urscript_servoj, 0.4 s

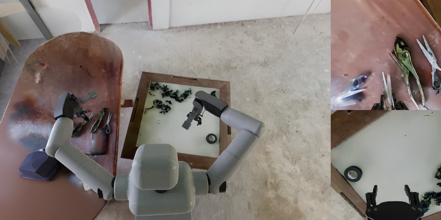R joints 113 44 -130 -91 14 -11 67, 434 -229 163, 0 0 -100, 65 76 0, 69. L joints -103 52 133 -51 -45 38 -65, 484 508 144, 0 0 -100, -64 -77 0, 20. Camera -99 -10 1314, 48 -2 -88, -5 -100 0
servoj([1.9664, 0.7646, -2.2705, -1.5914, 0.2409, -0.1976, 1.1612]) # right
rq_move(5) # right
servoj([-1.7981, 0.9067, 2.3252, -0.8887, -0.7875, 0.6588, -1.1375]) # left
rq_move(181) # left

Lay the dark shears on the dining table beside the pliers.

rq_move(1) # right
servoj([-1.7783, 0.9017, 2.3201, -0.8762, -0.7931, 0.6485, -1.1334]) # left
rq_move(109) # left
